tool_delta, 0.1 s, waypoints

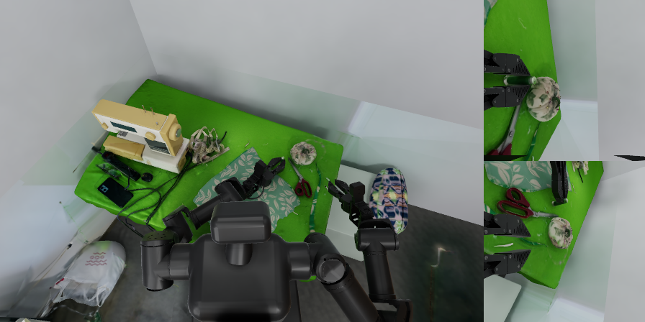R 381 1171 539, -24 53 81, 96 1 28, 23. L 163 1229 689, 63 30 72, 75 0 -66, 16. Camera 1275, -2 87 49, 100 2 0

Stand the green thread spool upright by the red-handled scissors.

R500500500501500500501 L499499500500500500528
